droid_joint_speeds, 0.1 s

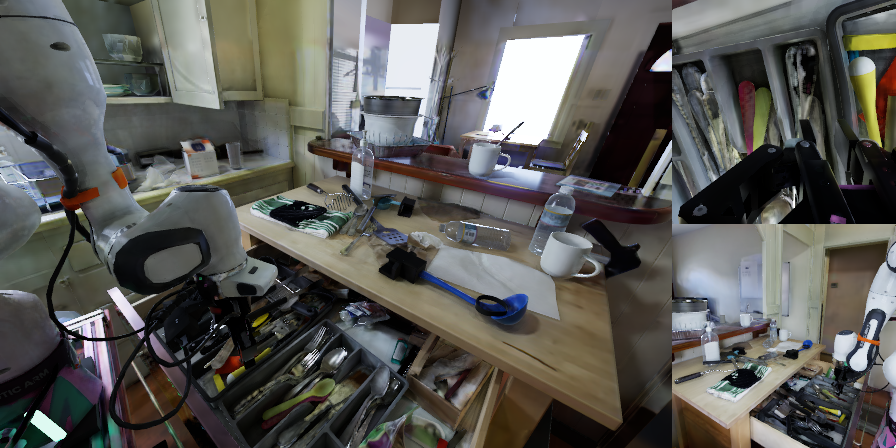R joints -27 -4 -4 -170 -39 171 14, 295 -146 -68, 3 -14 -99, 12 98 -13, 22. Camera 177 -527 415, 60 66 -45, 75 -66 3

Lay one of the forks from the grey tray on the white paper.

[-0.09, 0.17, -0.04, 0.09, -0.59, 0.12, 0.47, 0.75]
